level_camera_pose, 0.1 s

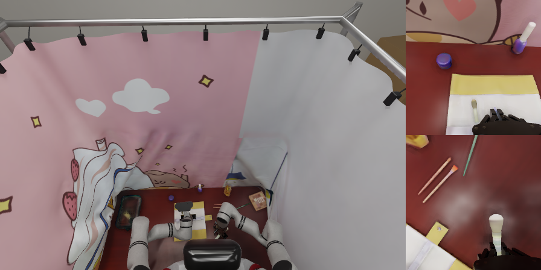R 99 1277 320, 0 100 -1, 67 -1 -75, 13. L -87 1302 438, -3 88 47, 100 -1 8, 5. Camera 1316, 0 77 64, 100 0 0
R525819330500600499567499425013 L478825359497588547600499508005

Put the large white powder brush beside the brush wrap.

R525819331500600500566500425000 L478825359497588547600499508000
